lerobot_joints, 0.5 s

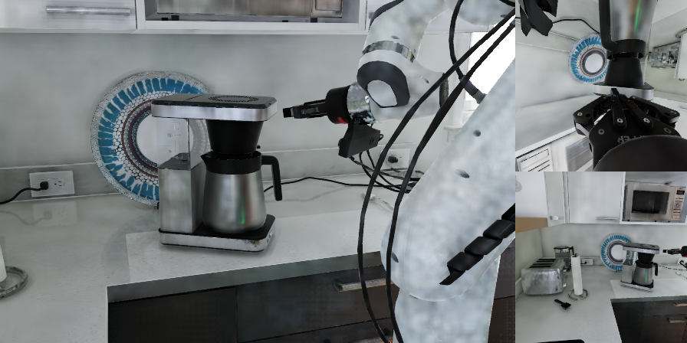R joints 10 -30 -51 -143 98 149 -135, 485 -307 315, 98 6 -19, -6 100 -1, 0. Camera -197 557 464, 65 -72 -25, -74 -67 0
{"j1.pos": 9.9, "j2.pos": -30.2, "j3.pos": -50.7, "j4.pos": -143.0, "j5.pos": 97.6, "j6.pos": 148.7, "j7.pos": -134.6, "grip.pos": 0}

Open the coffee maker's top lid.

{"j1.pos": 11.7, "j2.pos": -26.9, "j3.pos": -48.2, "j4.pos": -139.9, "j5.pos": 96.9, "j6.pos": 151.4, "j7.pos": -129.5, "grip.pos": 0}
